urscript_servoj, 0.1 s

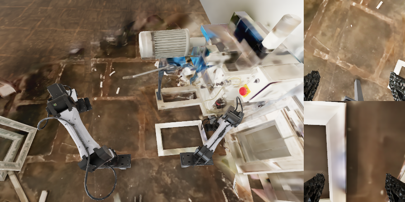R joints -44 158 74 8 -6 -49, 299 -540 143, 23 -9 -97, 7 -99 10, 80. L joints 35 77 98 -85 5 9, 233 418 703, 40 18 -90, 41 -91 0, 94. Camera -119 48 1375, 51 -3 -86, -3 -100 2
servoj([-0.7680, 2.7654, 1.2899, 0.1371, -0.1106, -0.8483]) # right
rq_move(37) # right
servoj([0.6130, 1.3461, 1.7096, -1.4789, 0.0860, 0.1657]) # left
rq_move(0) # left

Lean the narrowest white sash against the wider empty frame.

servoj([-0.7705, 2.8153, 1.3064, 0.0588, -0.1375, -0.8456]) # right
rq_move(39) # right
